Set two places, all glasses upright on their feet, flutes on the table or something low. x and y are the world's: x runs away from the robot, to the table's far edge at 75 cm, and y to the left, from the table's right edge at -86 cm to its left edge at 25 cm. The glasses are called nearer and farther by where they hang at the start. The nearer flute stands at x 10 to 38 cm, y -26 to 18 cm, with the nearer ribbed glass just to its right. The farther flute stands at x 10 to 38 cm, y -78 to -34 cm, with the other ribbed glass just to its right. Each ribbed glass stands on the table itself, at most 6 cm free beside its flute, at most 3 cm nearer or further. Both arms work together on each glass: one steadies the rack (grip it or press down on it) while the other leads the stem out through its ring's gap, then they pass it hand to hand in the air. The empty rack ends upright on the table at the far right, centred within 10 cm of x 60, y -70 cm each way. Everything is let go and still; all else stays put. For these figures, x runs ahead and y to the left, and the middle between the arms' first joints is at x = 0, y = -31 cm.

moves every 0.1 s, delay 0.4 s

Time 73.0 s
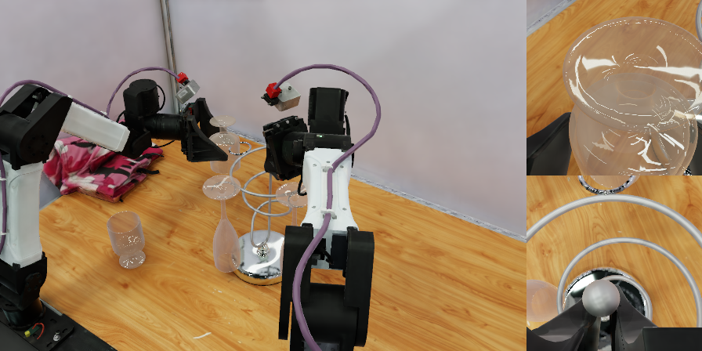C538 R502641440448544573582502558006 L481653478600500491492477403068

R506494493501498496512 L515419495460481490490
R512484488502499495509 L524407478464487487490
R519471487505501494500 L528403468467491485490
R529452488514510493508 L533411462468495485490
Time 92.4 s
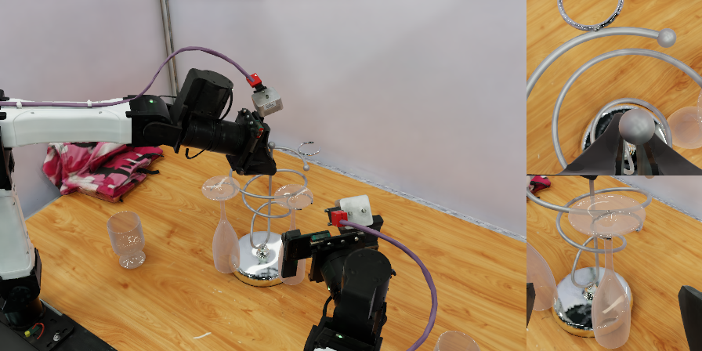C538 R520641397474491596597502526093 L507640436585544529532501405006

hold
hold
hold
R501501504502502499495
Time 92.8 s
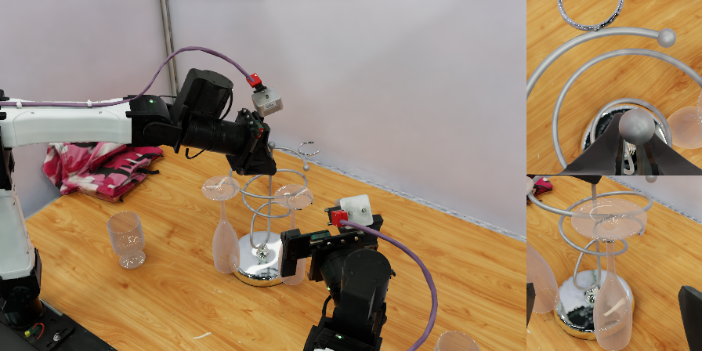C538 R520640396474490596597502526093 L507640436585544529532501405006

R502502508503503497495
R502511516502503497486
R504523523500505497489
R503533530497505497482
R502538533495506497488
R500534536494506496481
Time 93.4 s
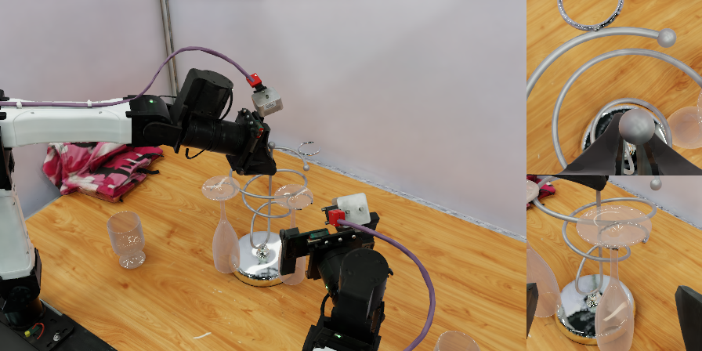C538 R518639398473488595596500528086 L507640436585544529532501405006

R499525538495506495489
R499515540496505495487
R500505542498504495494
R501497535501504495500
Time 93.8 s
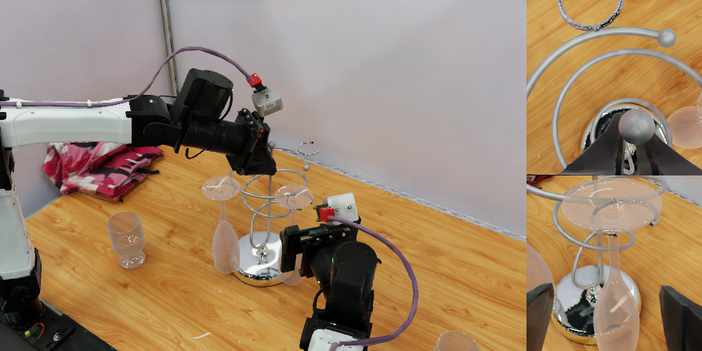C538 R516653407472496596596504528064 L507640436585544529532501405006

R501495527502503496500
R502494517502503496500
R504492512503503496500
R505492508503503496500
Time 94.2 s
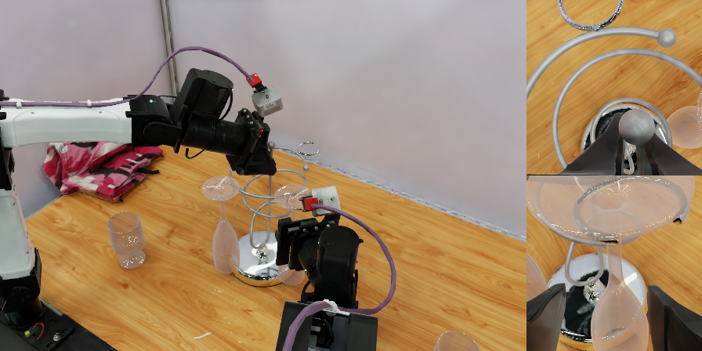C538 R513659418472504596596504528052 L507640436585544529532501405006

R506494507502502497500
R506495506502502497500
R505495506502502497500
R505496505502502497500
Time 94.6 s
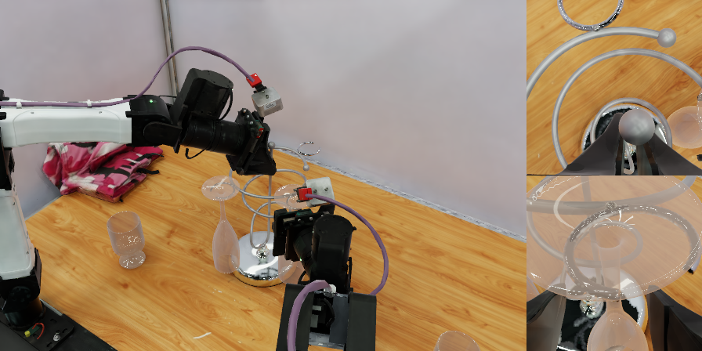C538 R512659421472504596596503528052 L507640436585544529532501405006

R505497505501502498500
R504498503
R503498502
hold
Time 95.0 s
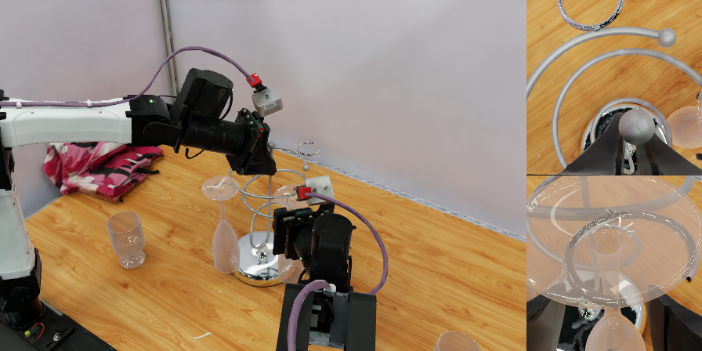C538 R512659422473504596596502527052 L507640436585544529532501405006

hold
hold
hold
R500501499500500500460
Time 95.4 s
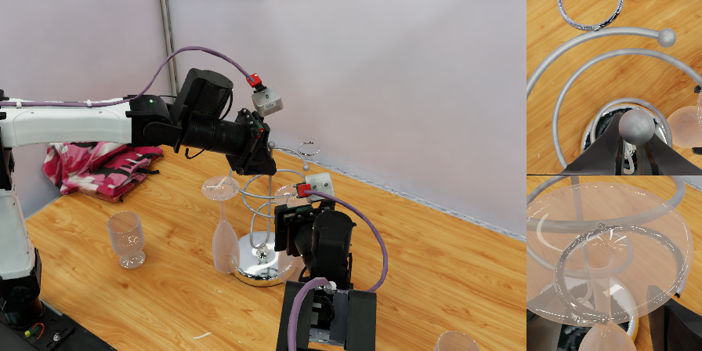C538 R513658423474503596597500526052 L507640436585544529532501405006

R500501499500500500460
R500501499500500500460
R500501499500500500486
R500501499500500500492
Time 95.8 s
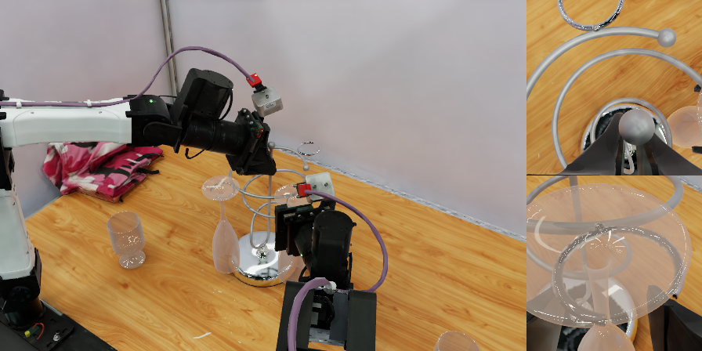C538 R513658423474503597597500526041 L507640436585544529532501405006

R500501499500500500492
R500501499500500500492
R501501499499500501492
hold
